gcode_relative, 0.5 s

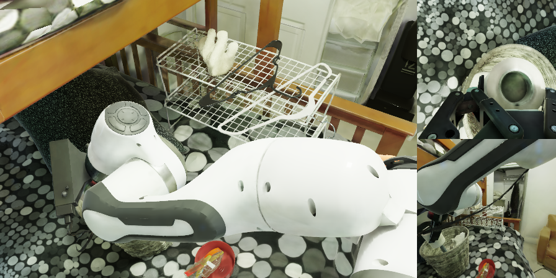R 540 549 341, 32 34 -88, 93 6 36, 65. Camera 3 396 1000, 70 -15 -70, -21 -98 0

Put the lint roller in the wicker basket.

G91 G1 X36.7 Y-5.5 Z-61.6 A-0.1 B6.2 C-0.9 S25.6
